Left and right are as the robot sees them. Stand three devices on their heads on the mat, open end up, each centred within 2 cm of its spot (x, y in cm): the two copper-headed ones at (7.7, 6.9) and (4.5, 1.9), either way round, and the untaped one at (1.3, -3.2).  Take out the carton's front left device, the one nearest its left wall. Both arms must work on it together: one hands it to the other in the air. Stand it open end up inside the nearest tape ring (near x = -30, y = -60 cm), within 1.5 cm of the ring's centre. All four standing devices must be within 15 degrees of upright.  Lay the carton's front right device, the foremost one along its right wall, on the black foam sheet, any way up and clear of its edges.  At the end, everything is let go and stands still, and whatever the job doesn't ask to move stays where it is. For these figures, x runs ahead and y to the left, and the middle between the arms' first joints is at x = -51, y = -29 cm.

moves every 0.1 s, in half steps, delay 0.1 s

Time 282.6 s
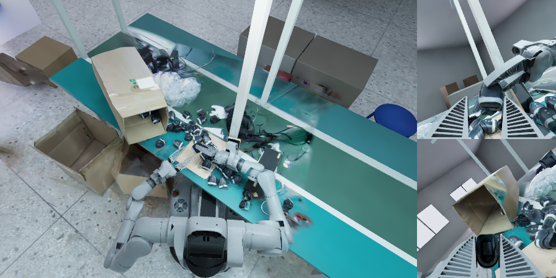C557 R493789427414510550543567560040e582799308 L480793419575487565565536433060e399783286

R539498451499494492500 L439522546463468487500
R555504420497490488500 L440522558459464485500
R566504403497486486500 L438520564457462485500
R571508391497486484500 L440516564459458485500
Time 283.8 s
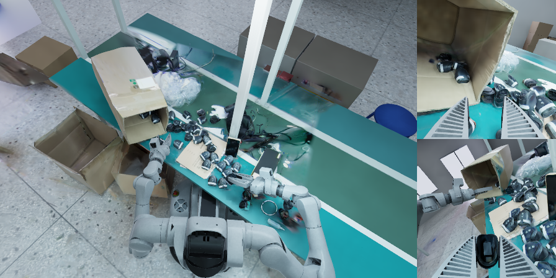C557 R539791379418537543557548567040e607777265 L440806455500543590598481509060e419797304

R586548406504516476500 L461514571479462487500
R586556410506522470500 L459516575485474491500e549484607
R588562416510528465500 L459516579491482493500e512474587
R585562420511532463500 L455518577496490496500
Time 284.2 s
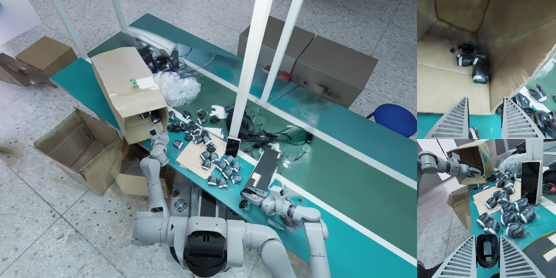C557 R557801362433551555573530561040e593766238 L432811469484556581591477534060e435798328

R583558424511532463500 L455516575
R570548437508528469500 L456514565
R561540448506524474500e340470481 L462510555
R534522470505514486500e398498501 L478504530
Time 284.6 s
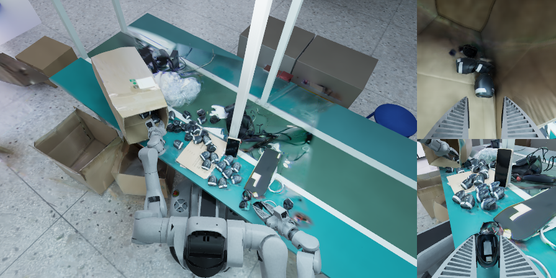C557 R573812348459560569588505547040e564752219 L425815483483557580590476536060e431793337

R512502493504506498500 L489498509
L494498500
L494498500
L494498500
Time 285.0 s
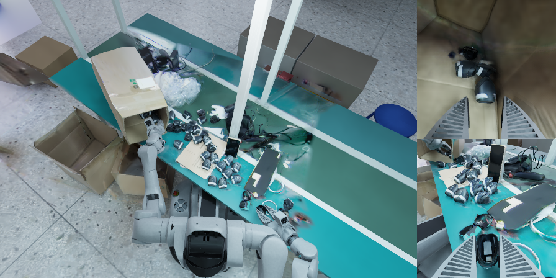C557 R576814346465560572590502543040e553752219 L423815485483557580590476537060e429792339

L496498500
hold
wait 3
R515502507 L497506510500500504500
R529506516 L495512520502502506500
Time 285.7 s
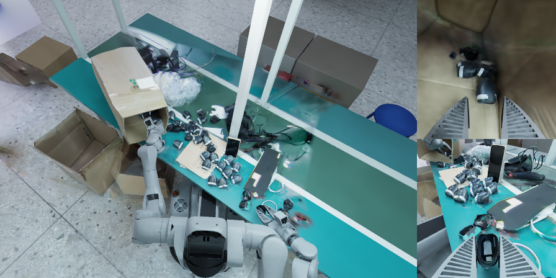C557 R576814346465560572590501544040e554753220 L423815486482557580590477537060e429792340

R542508525 L492518529
R548508529e546554527 L488520531500500506500
R546510529e542550529 L490520531
R542512529 L490518531500500504500
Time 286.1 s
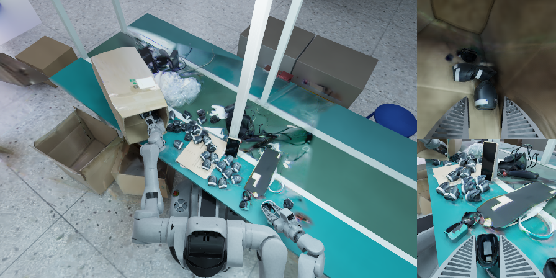C557 R585816350465561571590501544040e562760223 L422819491480555581591480536060e427790342

R532516522 L490518527
R521516515 L492516525
R509516507 L493512521
R502516504 L493510517
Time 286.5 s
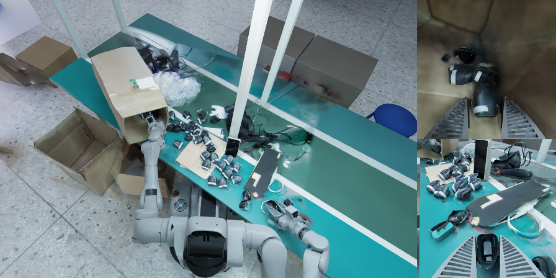C557 R591819354465560572590501543040e568765227 L421822496480555581591481536060e426788345

R500512502e504492496 L495508512
R500508502e504490494 L497508510
R496504498500502500517 L498504506500502500495
R494502498500502500518 L500500502500502500495
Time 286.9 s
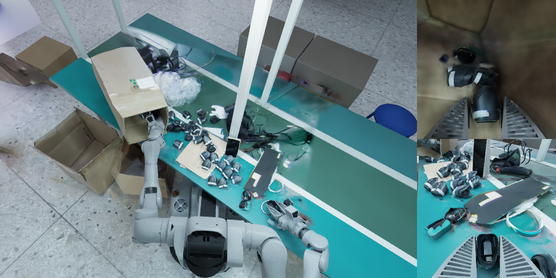C557 R592821355465560572590500543042e569766227 L420824499480555581591481536059e426786347

R496502498500500502512 L500500500498500500494
L502502500498500500494
L502504498498500500494
R496498500 L502506496498500500494
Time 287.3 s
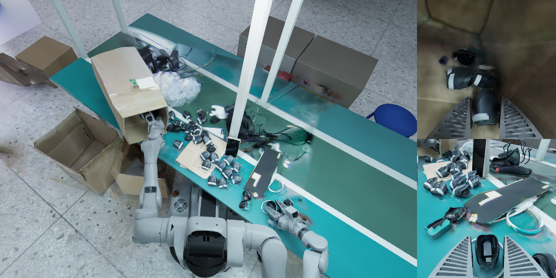C557 R592822354465560572590501543055e569765226 L420823499480555581592481535050e425786347

R496498500 L502504498500500500494
L502504498500500500495
L500504498500500500495
L500504498498500500507
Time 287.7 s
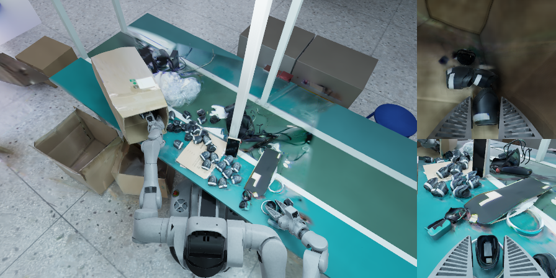C557 R592822355465560572590501543055e569765226 L420823499480554581592481535048e425786347

L500504498
L500504498
L500504498
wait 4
R503494492 L500500498
R507488485 L500496496
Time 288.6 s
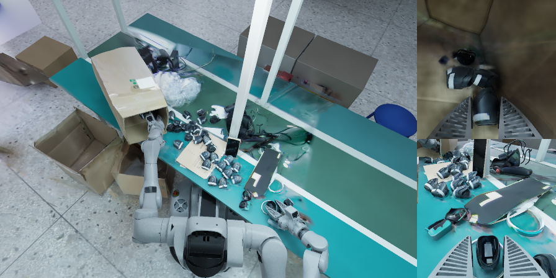C557 R592821354465560572590501543055e569765226 L420823499480555581592481536048e425786347

R516478475 L497490486
R520472469 L495482480
R530460466 L496474464
R540450469 L497468450
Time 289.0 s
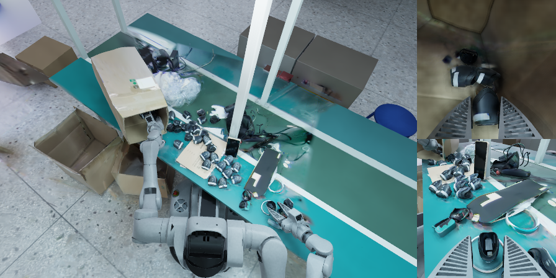C557 R594816349464560572590501543055e569762225 L419821495479556581592482536048e425787345

R551440480 L503468430
R557436488e554466494 L510468419
R556442496e560466498 L526468406
R552450500 L535466399
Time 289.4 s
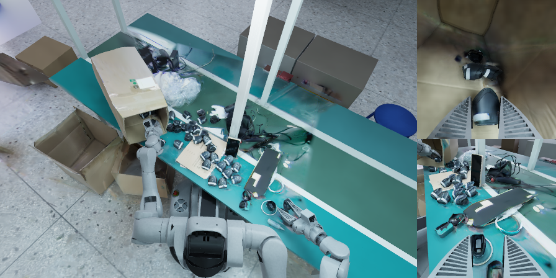C557 R604803346465559573590501543056e575757223 L420815481479555581592482536048e427793335

R528474502 L555466396502504498500
R510494499 L567466395504506498500
R504502498 L583470402506514498500
R504502500 L598474411506522498500
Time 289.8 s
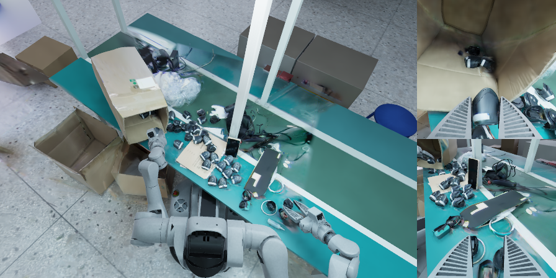C557 R609798346465560572590501544056e581755224 L431808461482554582593481532048e434800322

R504502500 L607478420508528497500
R504500500 L617478430510534497500
R504500500 L620480434512536497500
L618478436512536499500
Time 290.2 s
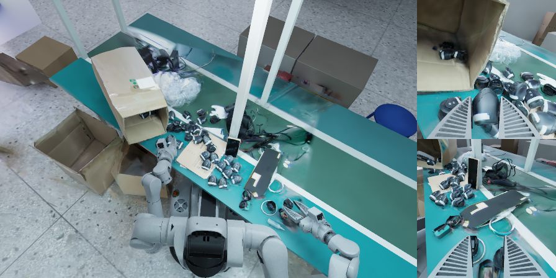C557 R609798346465560572590501543056e581755224 L454804445501550587597479511048e433802306

L618482436510536499500
Re502490496 L620482440508536499500e423474465
Re502490496 L625486447508536499500e429474491
L621490454506534504500
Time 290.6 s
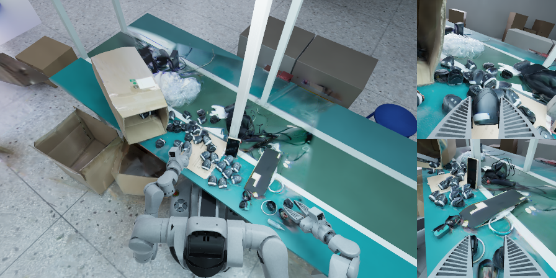C557 R609798346465560572590501543056e582754224 L479801433524544586596478484048e422799297

L625492459506532504500
L624490465506530504500
L624488469504530504500
L624490469504530506500e495494577
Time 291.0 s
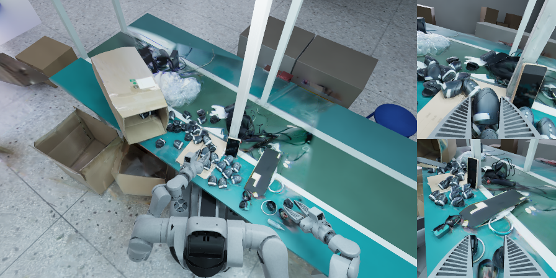C557 R609798346465560572590501543056e582754223 L506802423543544579590480462048e418797302

L626490471504532506500e496490586
L623488476506532504500
L627488481504536504500
L629488487500540504500
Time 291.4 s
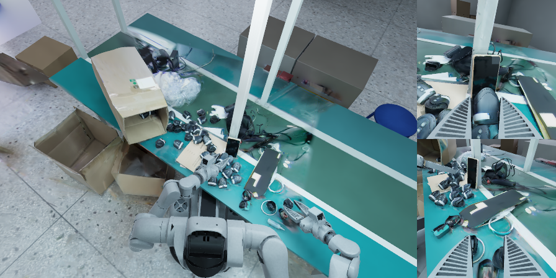C557 R609798346465560572590501543056e582754223 L533803415559545567579484441048e420796318

L634486493498546504500
L636484497498548504494e527436657
L635482503496548506495e529412664
L629478515498548506494
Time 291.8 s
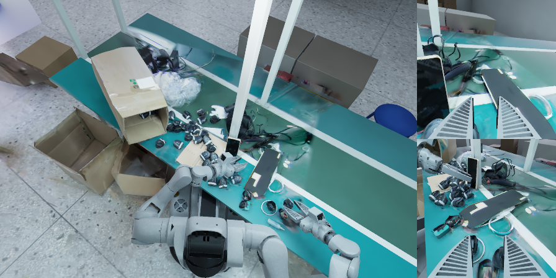C557 R609798346465560572590501543056e582754223 L561805409576550542556483419040e426790341

L500500500500500500494
L500500500500500500494
L526524464492514503494
L518490505500508500494
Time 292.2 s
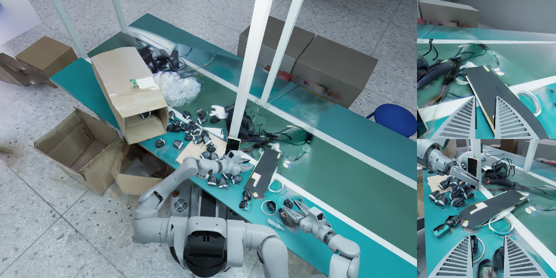C557 R609798346465560572590501543056e582754223 L569807407579553531546482413031e429783353

L503486510502500498494
L500492506502500498494
L500492506502500498494
L500492506502498500494
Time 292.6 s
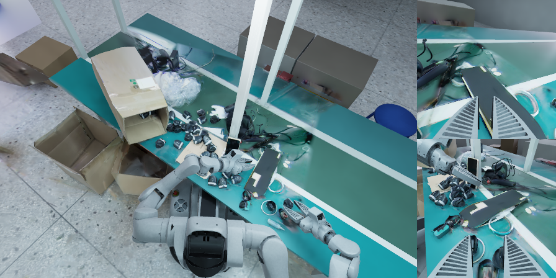C557 R609798346465560572590501543056e582754223 L571806407580553529544481412022e430781355

L502492504502500500494
L502494500500500500494
L500498500500500500494
L500500500500500500495
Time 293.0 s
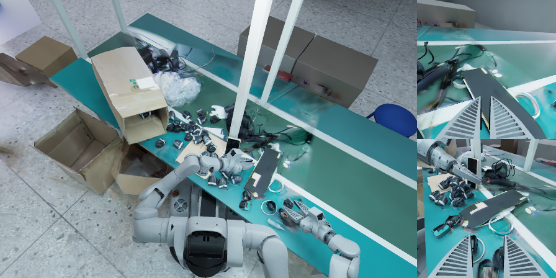C557 R609798346465560572590501543056e582754223 L571805408579553530545482412013e430781356

L500502498500500500495
L502502498500500500495
L502500498500500500495
hold
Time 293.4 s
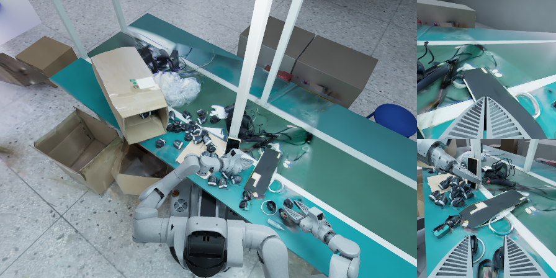C557 R609798346465560572590501543056e582754223 L571805408579553530545482412000e429781355

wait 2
R484502527503508510500 L469496510502496496514
R468502556504516522500 L439492520506492494511
R450504584506524532507 L404496529509490491527
R441506600506528536507 L384498534509488491519e385484436
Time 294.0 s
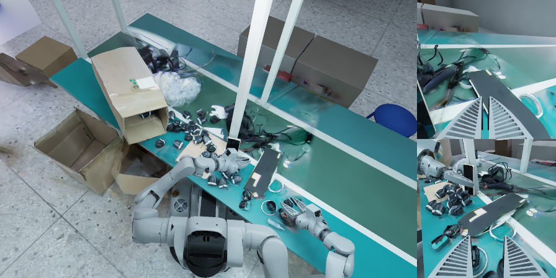C557 R605799354465555576593510536057e581757225 L563803410581549534547483413013e421781351

R431508609506530532506 L370502539511484491530
R427510611508530526500 L366500537511484491522
R419512608507530516500 L366506533510486493526
R419514604505528508500 L366510533508486493517
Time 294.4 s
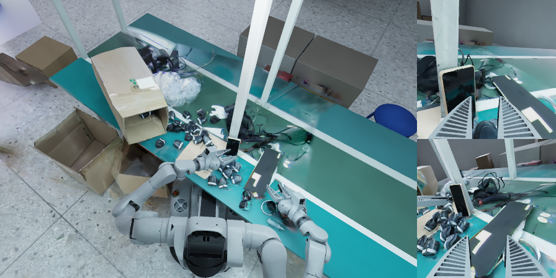C557 R591802375472545585595528516063e574771232 L539799419580539546555486417049e400776336

R410510594504524500500 L368514533508488495514
R412512588503522492500 L370520531506490500508
R403506571505516484500 L368524535504490502500e459462433
R396502557504512476500 L370524537502490502500e470470440
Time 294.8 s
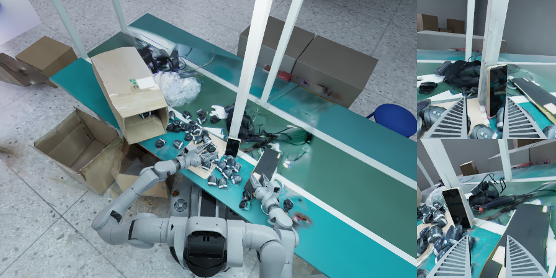C557 R571807393487544589596527500063e561782240 L512798428577532555561489422066e386766321

R393492543504506470500 L372528533500492502500
R392488534504502466500e534530534 L370524533502492504500
R410492526504500468500e531538546 L370528531502492506500
R428496525502500472500 L370532527503494508500
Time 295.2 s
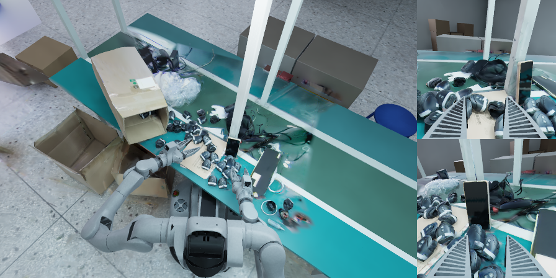C557 R548808400500544590600509496063e559785243 L486800436573531561566491425066e381760311

R465494518503500484500 L367536525501496510500
R497490514504500494500 L367536525501496510500
R510494505 L367536525501494510500e495490488
R510494505 L367534525501494512500e498494494
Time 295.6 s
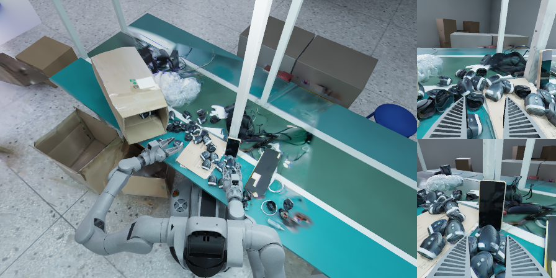C557 R540809402503544590600500497063e561789249 L460806442569534564569496428066e379755307

R506494506 L371530523501496510500
R506496504 L375526525501496510500
R506496504 L393518523501496510500
R504498502 L411512520503496508500
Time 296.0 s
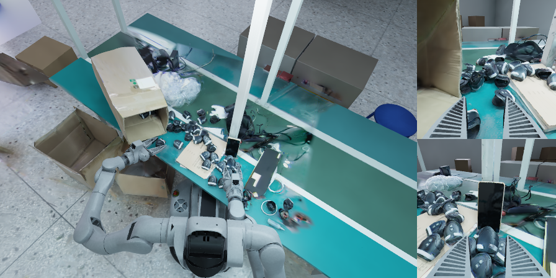C557 R541808403503543590600500497063e561789249 L435812446564538566571501430066e378754307

L451506511
L482500505
hold
hold
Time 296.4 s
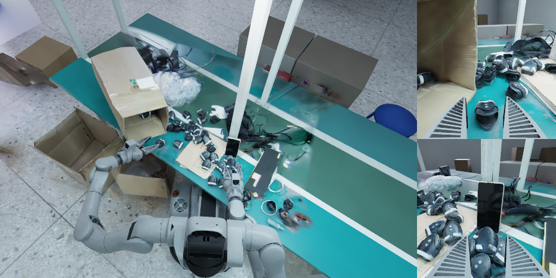C557 R541808403503543590600499496063e561789249 L426813448563539568573503431066e378753309

hold
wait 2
R501510510502502500500
R499518520506504500500
R498528530508504501500
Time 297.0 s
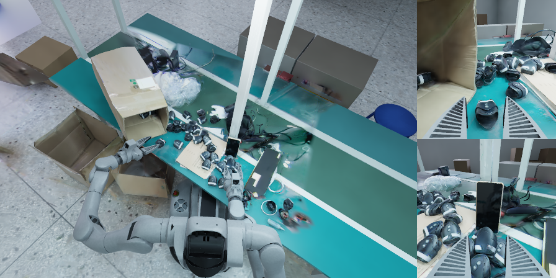C557 R541809404505542591600499495063e561790250 L426813448563539567572503431066e378753309

R500532534508504501500
R500530532
R500526530
R502520526
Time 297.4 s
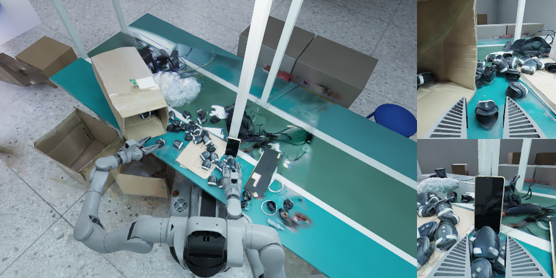C557 R541815410506538592600500493063e561791252 L426813448563539567572503431066e378753309

R500518522
R495514516
R495510512
R494504506502500502495
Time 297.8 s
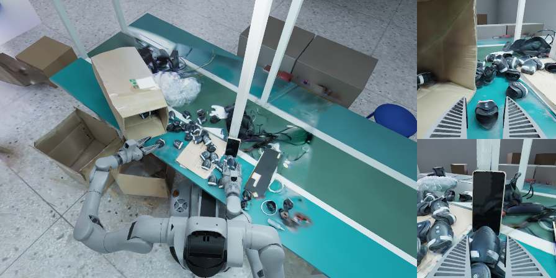C557 R542818414507538592600499493063e560793255 L426813448563539567572503431066e378753309

R496500502502500502495
R496500498500500502494
R496502498498500500494
R496502498498500500495
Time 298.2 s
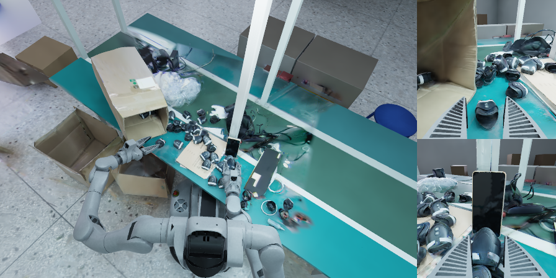C557 R542818415507537593600499493056e560793256 L426813448563539567572503431066e378753309

R496502498500498502494
R498502498500498502494
R498504496500500500494
R498504496498500500494
